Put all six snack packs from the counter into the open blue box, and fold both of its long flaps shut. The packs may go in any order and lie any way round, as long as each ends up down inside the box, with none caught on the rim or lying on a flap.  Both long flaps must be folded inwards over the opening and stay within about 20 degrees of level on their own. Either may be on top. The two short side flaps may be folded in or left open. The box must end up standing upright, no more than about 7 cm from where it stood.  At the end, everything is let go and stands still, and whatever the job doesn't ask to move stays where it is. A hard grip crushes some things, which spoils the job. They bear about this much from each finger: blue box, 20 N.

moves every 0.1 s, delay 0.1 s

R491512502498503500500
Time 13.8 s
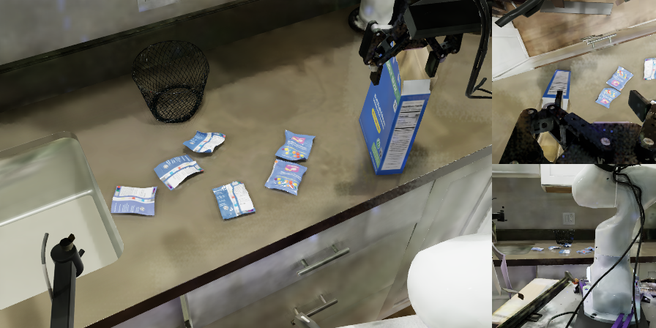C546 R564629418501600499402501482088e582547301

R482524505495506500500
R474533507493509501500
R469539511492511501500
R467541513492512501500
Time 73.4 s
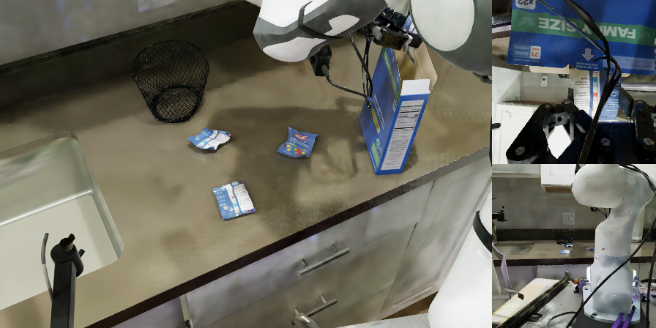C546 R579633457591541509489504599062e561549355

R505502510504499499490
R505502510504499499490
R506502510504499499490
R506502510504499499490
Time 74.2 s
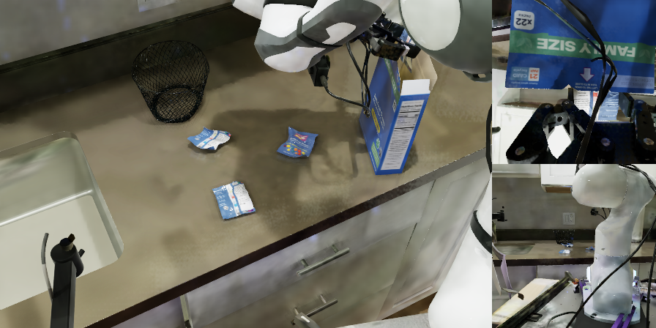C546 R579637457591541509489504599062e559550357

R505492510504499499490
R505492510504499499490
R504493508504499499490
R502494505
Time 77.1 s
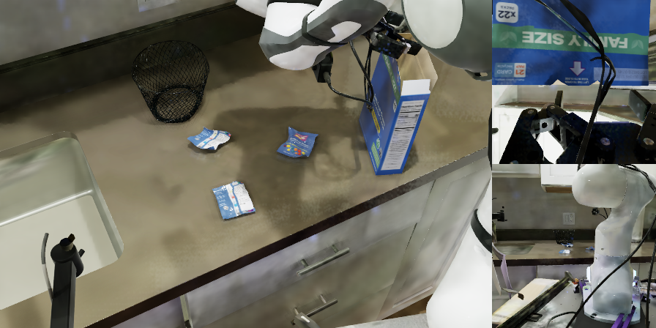C546 R581636459591539512487500599088e560550357

hold
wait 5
R488493497501502506500
R476485494502503511500
R463489492503505516500
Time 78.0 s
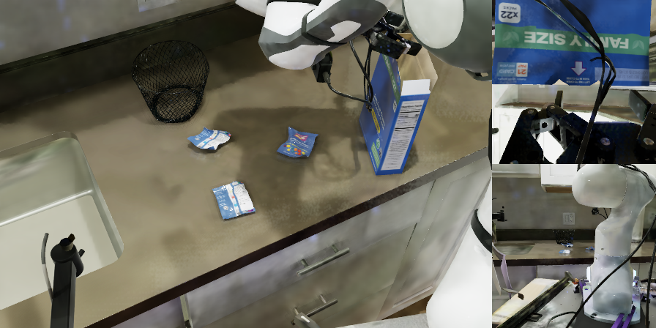C546 R580635459591541511488500599088e560550356

R455495491504505520500
R462501494504504517500
R463511495504505516500
R462521497505505517500
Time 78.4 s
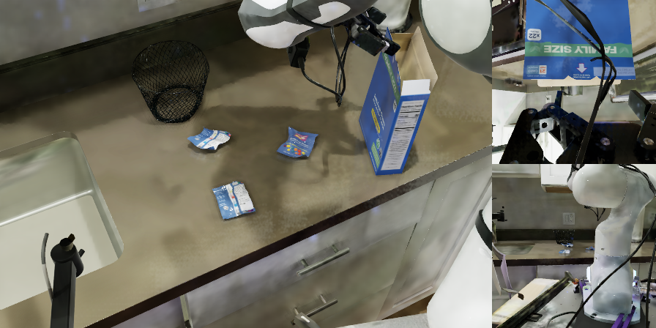C546 R567633454582557508493496600088e562548352

R464524500505505516500
R462527501506506517500
R460529501507507518500
R462528502507507517500
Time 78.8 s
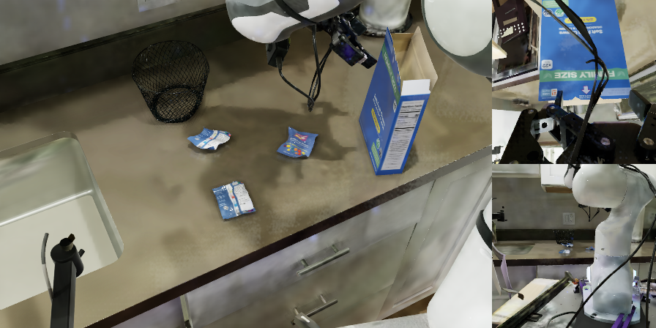C546 R558639452573568506497494600088e562548352

R461530503507507518500
R460533502507508518500
R464533502506508517500
R463535502506508517500
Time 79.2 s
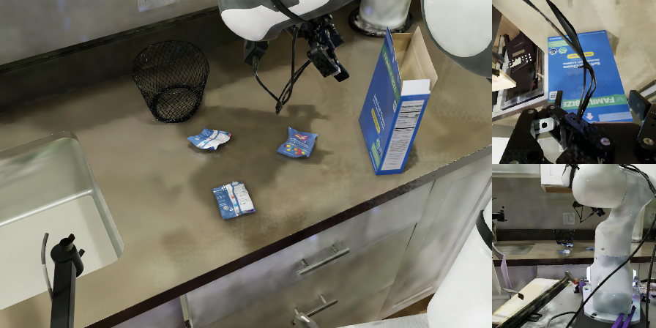C546 R547646451561579506504490599088e562548352

R462537503506509518500
R464535503505509517500
R464536504505509517500
R462536505505509518500
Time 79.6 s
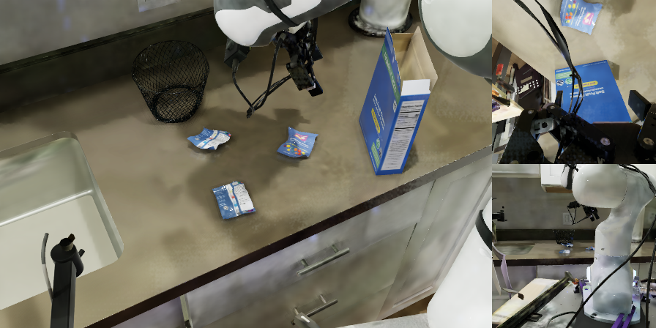C546 R536654450547588506511488599088e561548352

R465534505505509517500
R464534505505510517500
R463535506504511518500
R466532506504510516500
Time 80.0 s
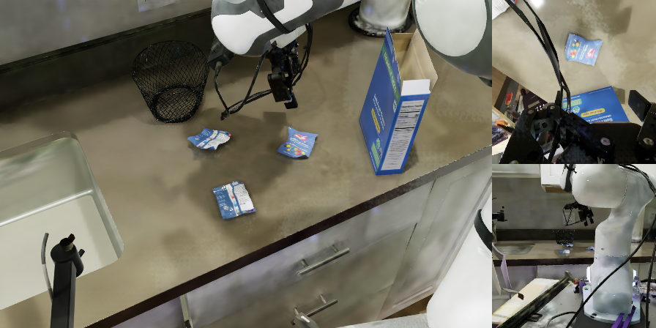C546 R525662450532595506518488598088e560549353

R464532507504511517500
R462533508504511518500
R465530508503511516500
R464530508503511517500
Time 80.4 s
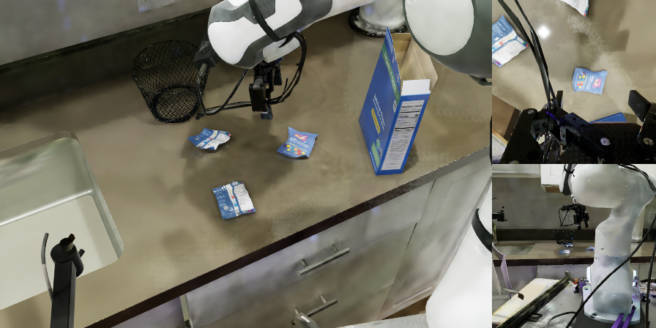C546 R513671450513599507527490596088e558550356

R462530509503511518500
R465528509503510516500
R465528509503510516500
R464528510503509516500
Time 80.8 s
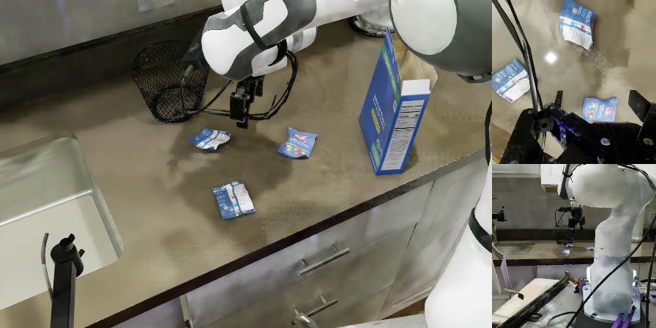C546 R503676451499600508535492593088e557551358

R466527510503509516500
R478521510502507511500
R482519509502506510500
R484516509502505509500
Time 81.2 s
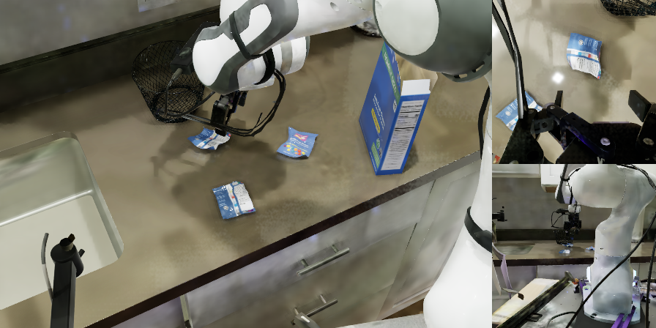C546 R492682451485598511542496591088e554554362

R484515508502505509500
R486515508502504507500
R489515508502504506500
R491514508501504505500
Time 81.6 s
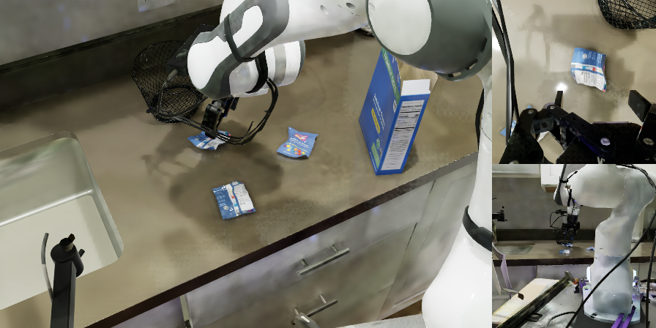C546 R487684451479597512544498590088e553555364

R492513508501504505500
R492513508501504505500
R492512508502504505500
R494512508502504504500
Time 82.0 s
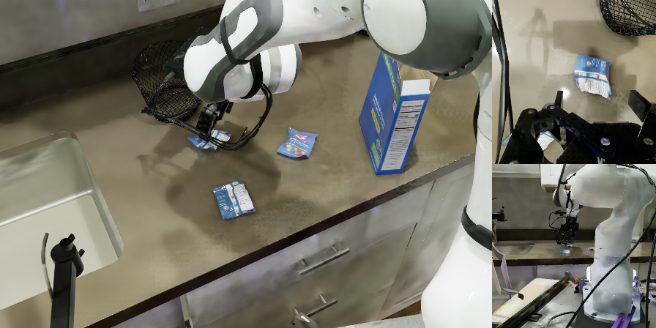C546 R485685451475596513545500589088e552556365

R497511508501503503500
R500509507501503502500
R501508508501503501500
R502507508501503501500
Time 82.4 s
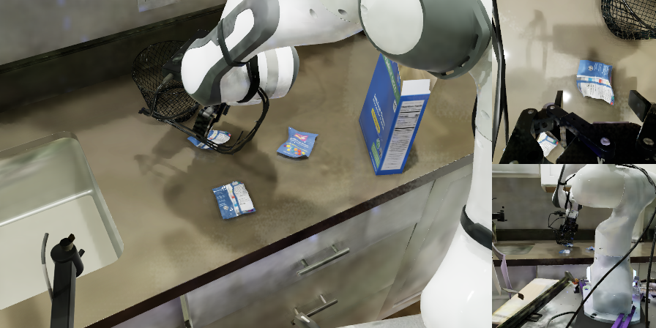C546 R483686451473595514546500589088e552557366

R501507508
R501507506
R500506505
R499503503
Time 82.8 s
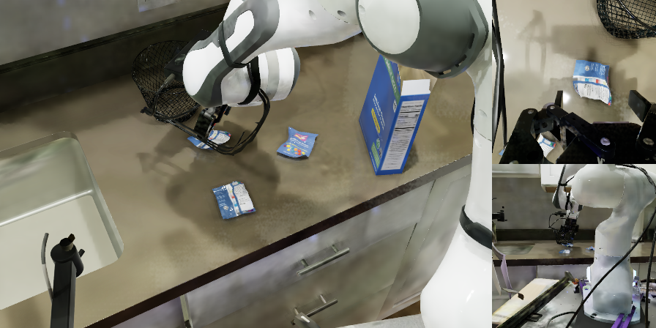C546 R484688453473595515547500588088e551557367

R498500502
R497498502
R498497501
R499498501
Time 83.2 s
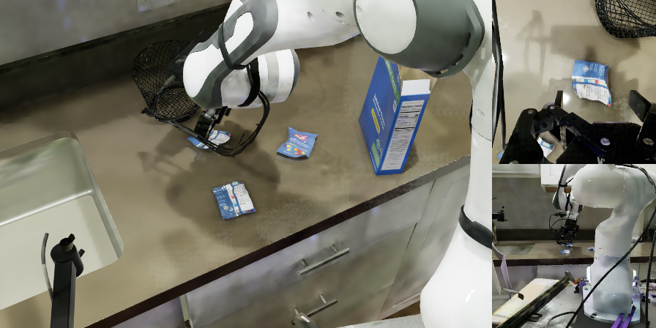C546 R484688453473595515548499588088e551558367

hold
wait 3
R497511500
R495521502
R494520502
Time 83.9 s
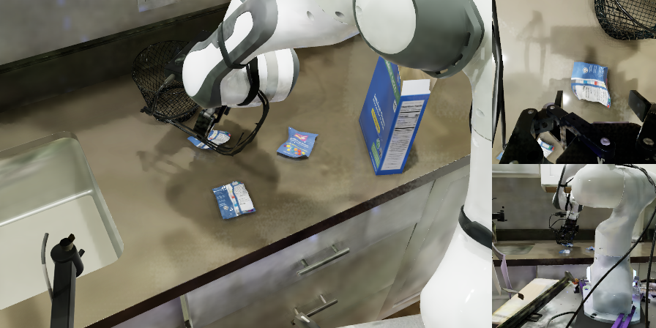C546 R484689454473595515548500588088e551558368

R493523505
R492521506
R492520506
R493516506
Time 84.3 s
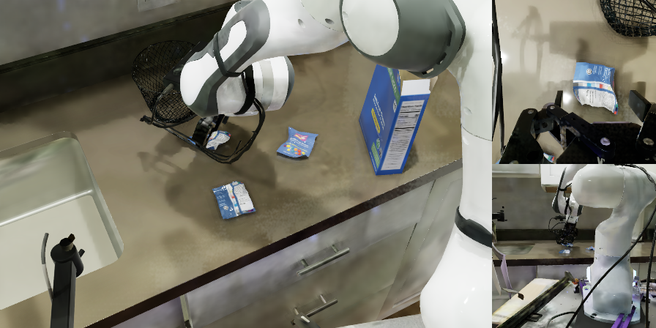C546 R482695454473595514548501588088e549561371

R494514505
R496511504
R497510504
R497510503
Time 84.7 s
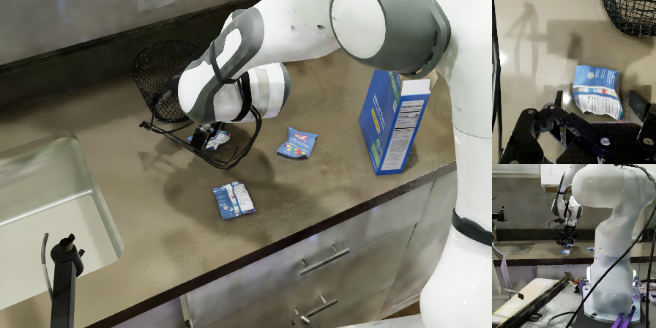C546 R481700454473595514549501587088e547564374

R498509503
R498507503501499500489
R498506503501499500490
R498504503502498501483
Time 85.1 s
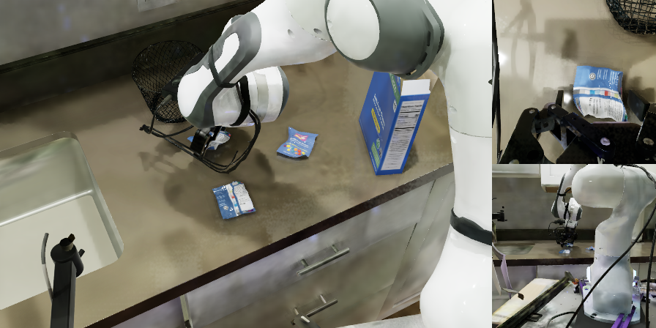C546 R481702454474595514549501587077e546566375

R499502503502498501493
R499501502502498500493
R500501499
hold
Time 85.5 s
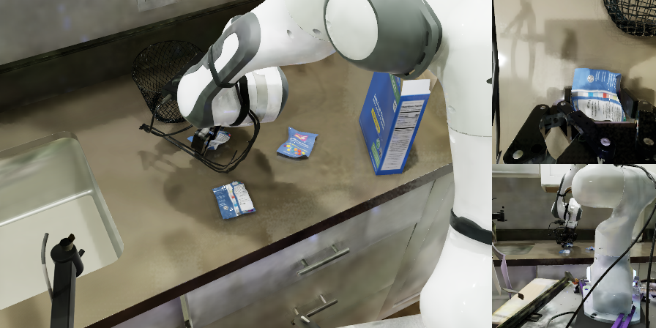C546 R481702455473595514549501587070e546566375

hold
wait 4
R502501500501499500460
R502501500501499500460
R502501499500500500460
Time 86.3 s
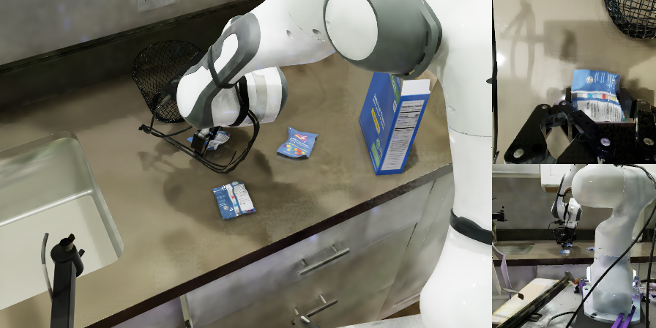C546 R480702455473595515548500588063e546566375

R503503498499500500460
R503503498499500500460
R503503498499500500460
R503503498
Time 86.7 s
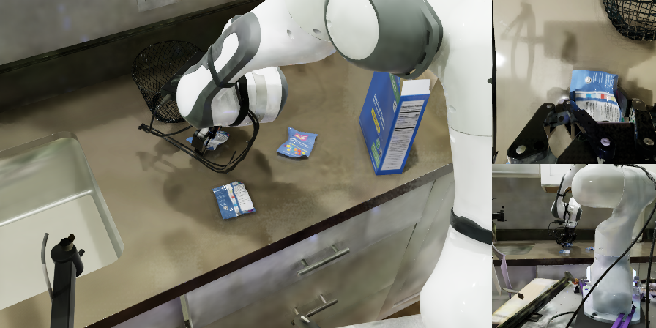C546 R480702456472595515548500588059e546566376

R503503498
R503503498
R503503498
R503503498
R503503498
R503503498
R503503498
R503503498
R503503498
R503503498
R503503498
R511490496499499495490
R519477495498498490490
R536463492496496483490
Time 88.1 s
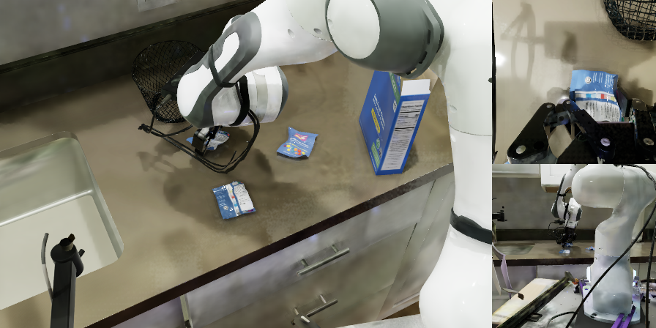C546 R482702455474596514546499589059e547565374

R549450489496496479490
R556438488496496477490
R559433486497497477490
R562434484497497476490
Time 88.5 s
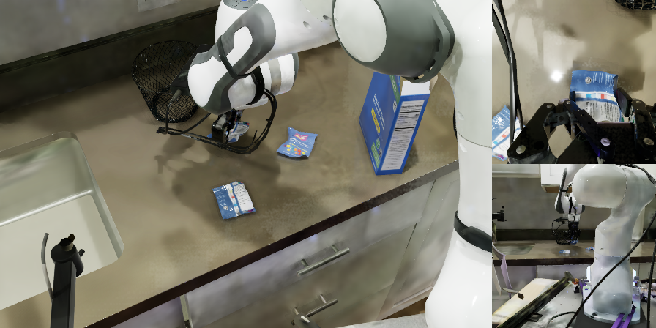C546 R495694454492599509539495592059e548560368

R563436484497497476490
R563438484497497476490
R562439486497498476490
R561438488497498476490
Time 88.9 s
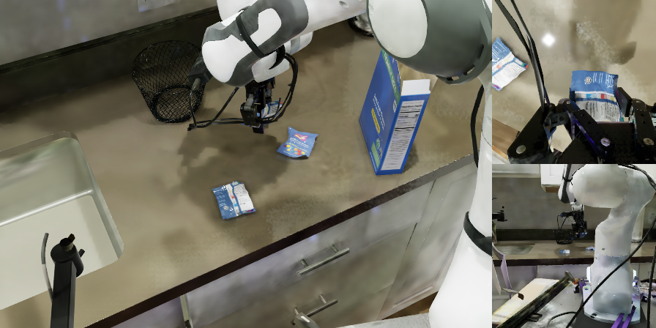C546 R514679450516599503530492595059e554553360

R559436490497497476490
R557434494497497475490
R555433496497497475490
R554432498497496475490
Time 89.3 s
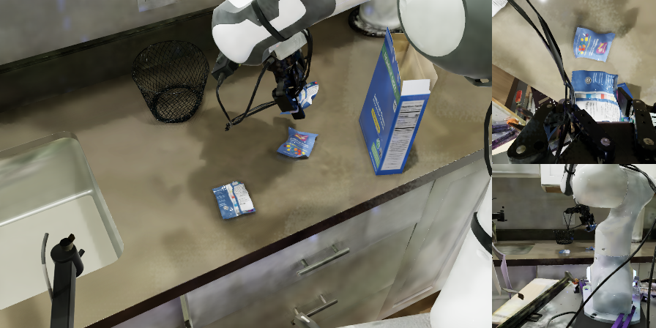C546 R532665446540592499523491597059e558550355

R553432499496495476490
R552431500496495476490
R552431501495495476490
R552431502495496475490
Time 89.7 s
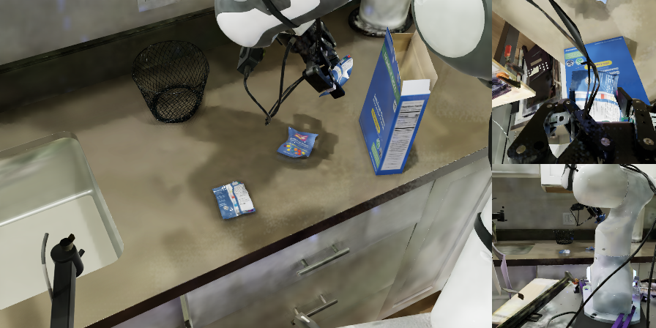C546 R551648445564577496515493599059e560548353

R551430503495496475490
R549435504496496476490
R546439505496496478490
R542446505497496481490
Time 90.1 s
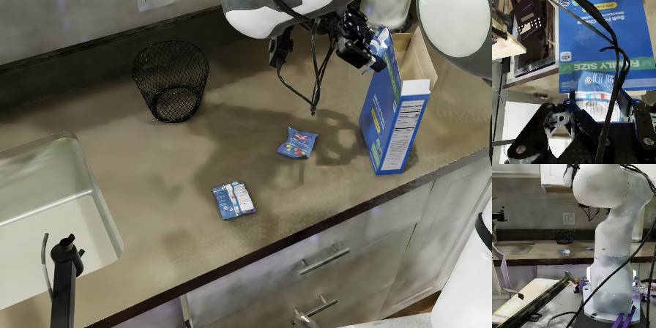C546 R566633445581558495509497600059e561548352

R539451505497496483490
R536462504498497485490
R535473503498497486490
R525492501500498490490
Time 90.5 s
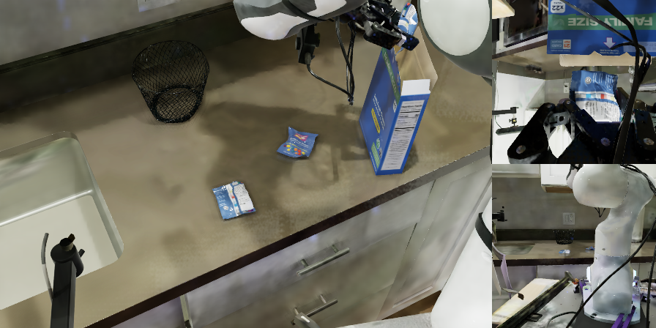C546 R576626447589545495505501600059e562548352

R516504500501499494490
R508510501502499496490
R503506504503499498490
R502505506505499499490
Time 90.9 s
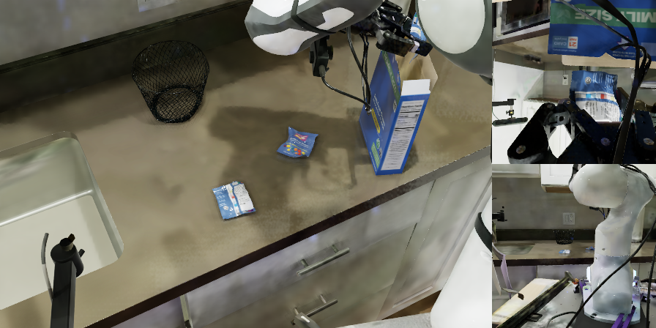C546 R581629445592540494504505600059e561548353

R501504507506500499490
R501503507506500500490
R501502507506500500490
R501502507506500500490
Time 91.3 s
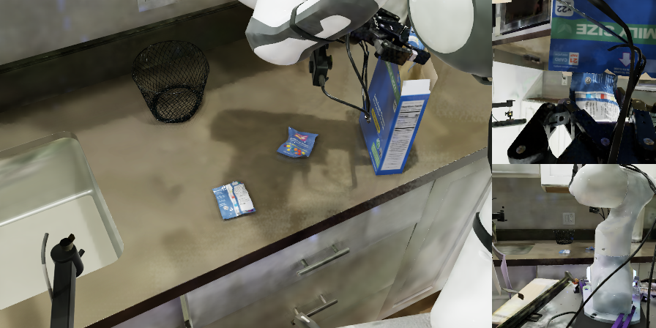C546 R581633445592539495503506600059e560549354

R501501507506500500490
R501501507506501500490
R501500507506501500490
R501498506506501500490
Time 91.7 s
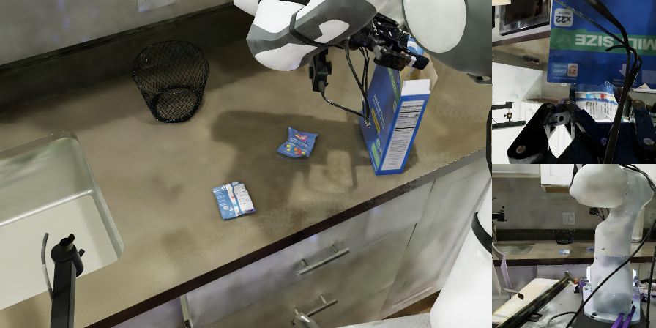C546 R581636446592539495503506600059e559550356

R500496506506501500490
R500494506506500501490
R500492506506500501490
R500492506506500501490
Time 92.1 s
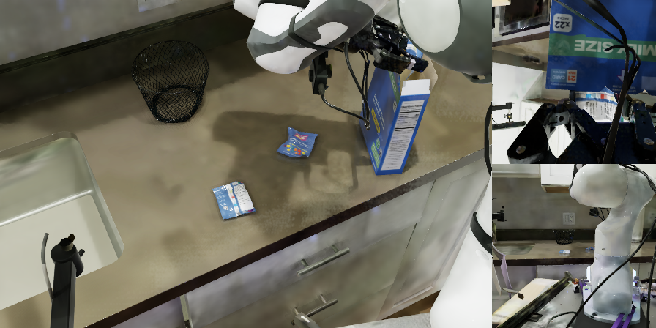C546 R581637446592538495503506600059e559550356

R500491506506501501490
R500491505505500501490
R500491504504500500490
R499492503
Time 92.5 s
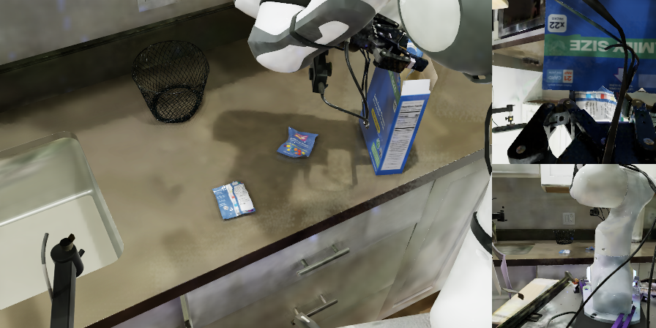C546 R581637447592539496504502600059e559550356

R498495501
R498497500
hold
hold
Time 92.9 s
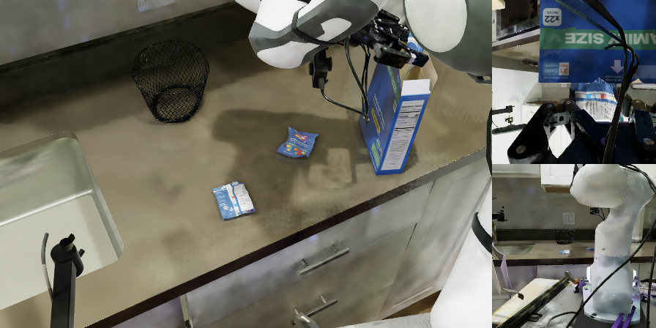C546 R581635447592539497504500600059e560549355

hold
hold
hold
R501501499500500500530
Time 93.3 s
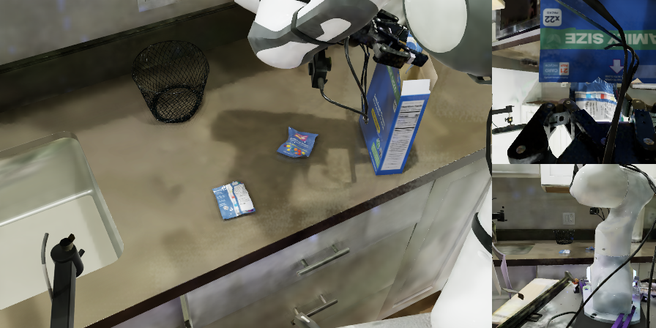C546 R581635447592539497503500600059e560549355

R501501499500500500530
R500501499500500500530
R500501499500500500522
R500501499500500500513
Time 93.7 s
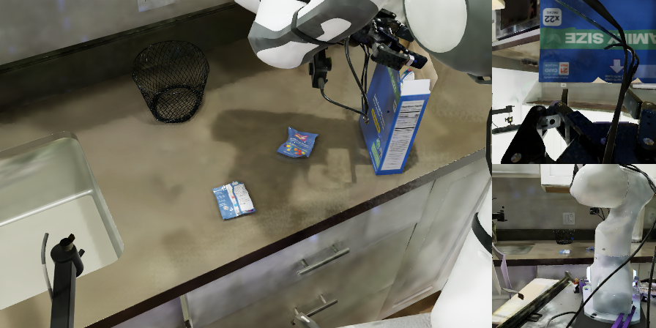C546 R581635447592539497503500600080e560549355

hold
hold
hold
hold
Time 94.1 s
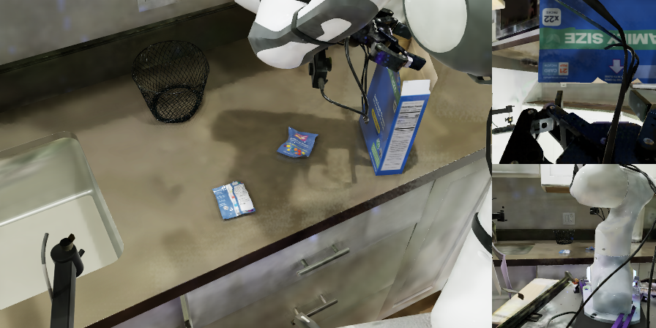C546 R581635447592539497503500600088e560549355

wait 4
R489492502496497504500
R479485503493494508500
R468488505488491513500
R461493506485489518500
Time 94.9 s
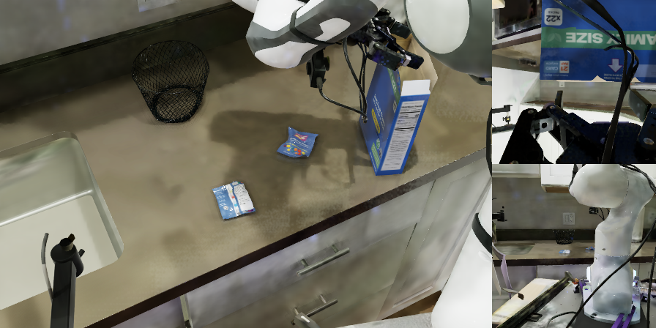C546 R579634448591541499501502600088e560549354

R459505506483488521500
R460513507483487521500
R463521507482487521500
R464526507482486521500
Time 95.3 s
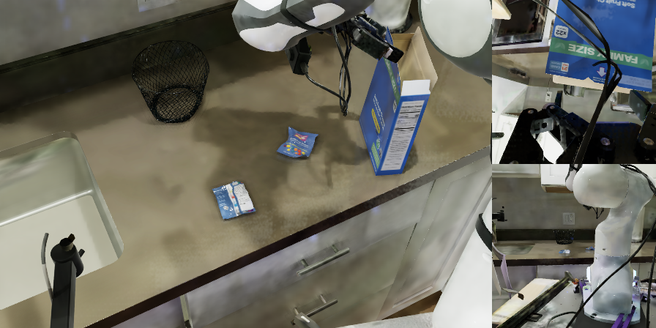C546 R568635449583556502487515598088e561548352

R466529507483486521500
R468531507483486521500
R471533506484486521500
R472535506484485521500
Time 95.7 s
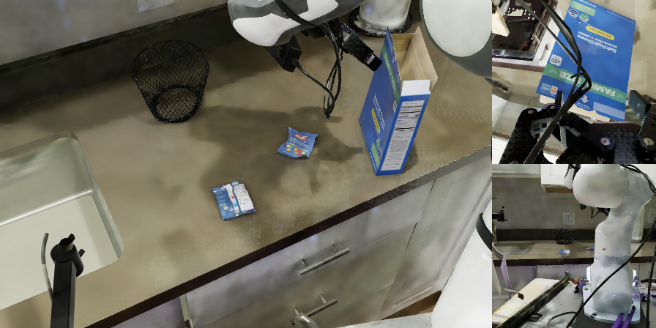C546 R557644451569573503468526591088e562548352

R474538505484485520500
R475539504485485520500
R476540504485485520500
R476540504485484521500
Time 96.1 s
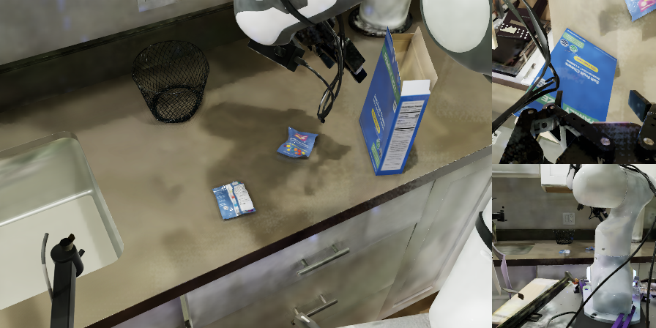C546 R551653452555583502453529583088e562548353

R477540505486484521500
R478539505487484521500
R479538505487484521500
R480537505487484521500
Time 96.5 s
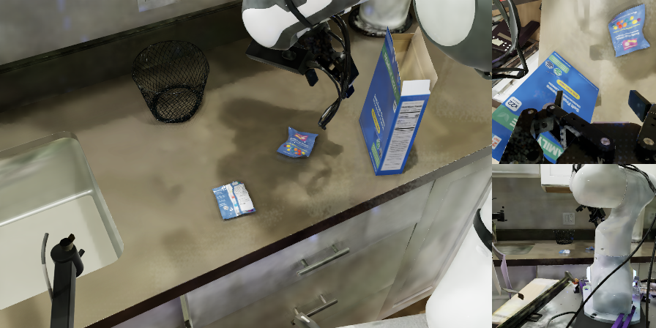C546 R544665452536593497433528569088e562549356

R480536506487484521500
R481535507488484521500
R481534508488484521500
R481532509489485520500
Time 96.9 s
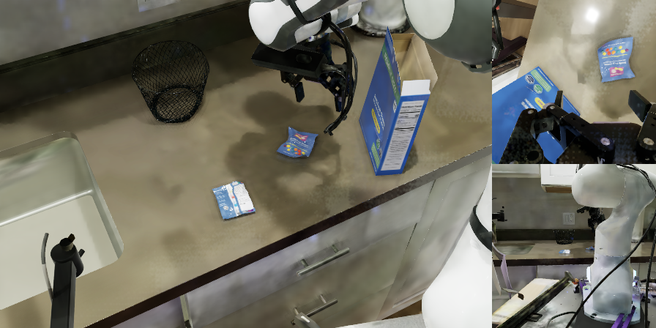C546 R540674452520597489421522557088e561551360

R485523510492489515500
R485519513493490514500
R485516514493490514500
R484515513493490514500
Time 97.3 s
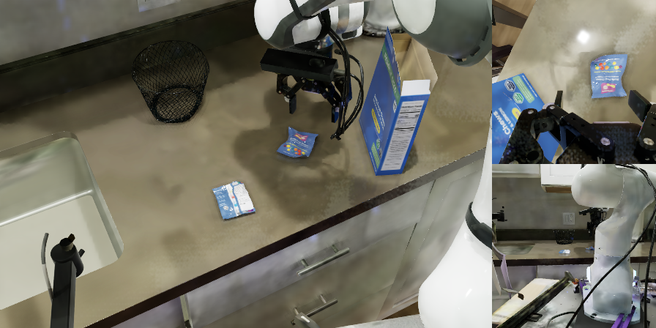C546 R537682452506598482412514545088e561554366

R488512512494493511500
R489511511494494510500
R489509510494494510500
R488508509494494510500
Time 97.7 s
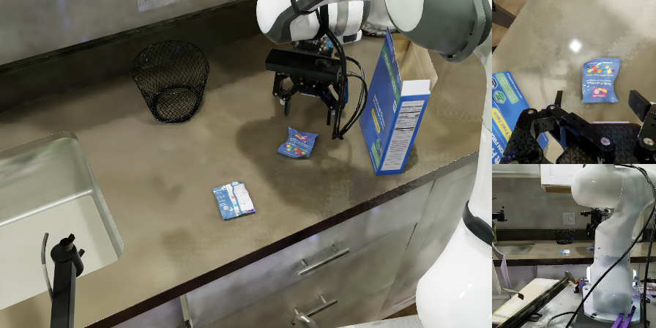C546 R534685454499598478408508538088e560556370

R489507509493493510500
R489507509493493510500
R490506508494495509500
R492504508495497507500
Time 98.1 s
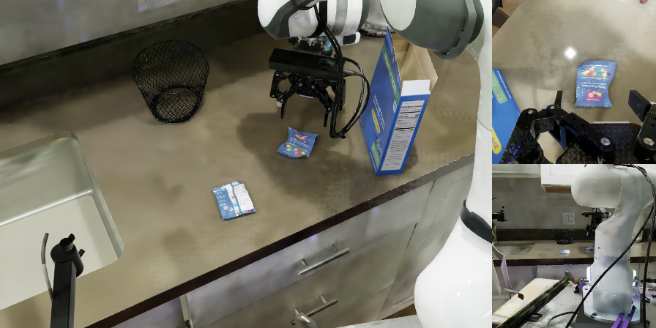C546 R533687455494596474406503533088e560559373

R493502507496498505500
R494500506497499504500
R494499505498499504500
R495499505498499504500
